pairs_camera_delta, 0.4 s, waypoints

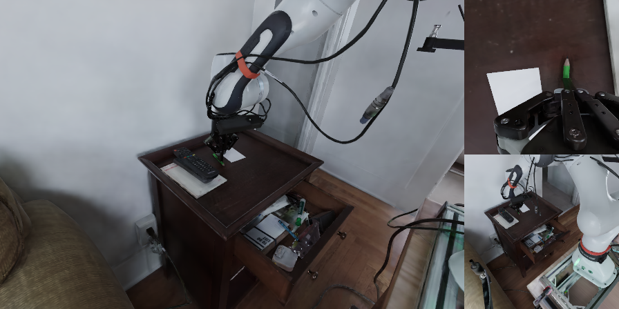R -42 11 802, -8 85 52, -86 20 -47, 0. Camera 691, 8 -85 -52

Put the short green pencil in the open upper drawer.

position x=-1 y=-2 z=+0 rotation rx=+0.1 ry=+0.0 rz=+0.0 grip=+26
